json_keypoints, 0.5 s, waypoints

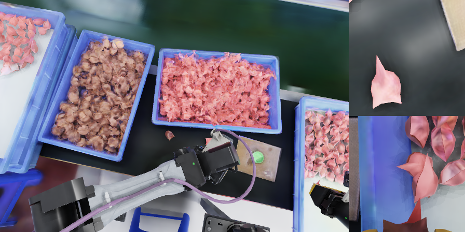R 190 -428 107, 52 20 -83, -1 -97 -24, 24. L 200 -112 77, 17 -36 -92, -39 -88 28, 49. Camera 150 1 772, 24 5 -97, 21 -98 0
{"right": {"points": [128.0, -451.9, 207.2, 190.5, -406.4, 112.8, 190.0, -449.4, 102.1]}, "left": {"points": [179.7, -68.7, 187.4, 186.3, -142.9, 87.2, 213.1, -82.0, 67.8]}}

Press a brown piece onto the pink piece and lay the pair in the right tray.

{"right": {"points": [119.7, -488.8, 188.8, 161.3, -454.5, 79.8, 163.1, -494.9, 75.3]}, "left": {"points": [173.6, -95.6, 176.0, 179.0, -139.8, 59.2, 207.7, -76.1, 57.3]}}
